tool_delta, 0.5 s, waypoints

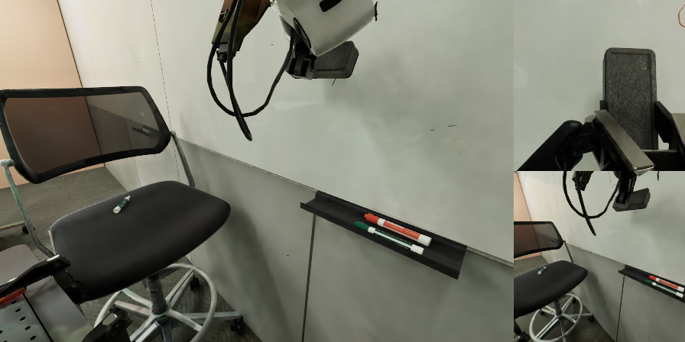R 107 -36 458, 31 38 87, 31 -91 28, 47. Camera 306, 0 38 93, 100 1 0

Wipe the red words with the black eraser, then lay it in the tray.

R467417530537499516460
